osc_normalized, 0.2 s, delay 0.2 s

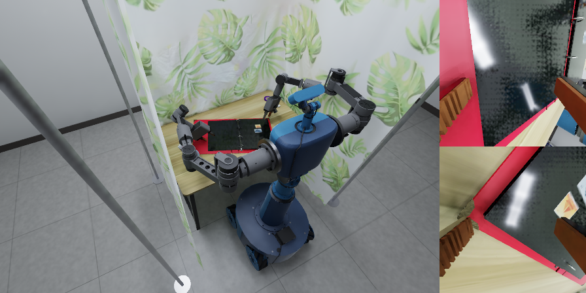R 471 -183 52, -13 35 -93, -34 86 37, 68. L 475 274 45, -14 -66 -74, -29 -69 67, 68. Camera -444 649 1166, 57 -28 -78, -44 -90 0

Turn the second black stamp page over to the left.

[-0.002, 0.000, -0.008, 0.001, 0.003, -0.004, -1.00, 0.006, 0.011, -0.007, 0.000, 0.000, 0.000, -1.00]
